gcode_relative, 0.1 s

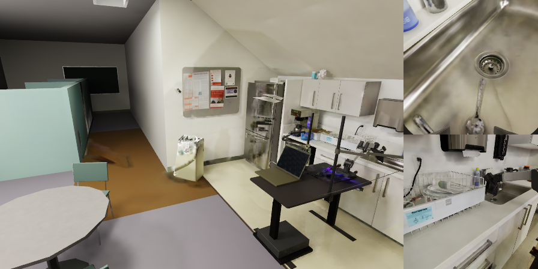R 617 -20 -23, 53 -61 -60, -80 -59 -11, 62. Camera -2455 -1492 1067, 37 88 -28, 92 -39 0

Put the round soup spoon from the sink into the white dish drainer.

G91 G1 X1.5 Y0.2 Z-2.4 A0.0 B0.2 C-0.3 S63.3
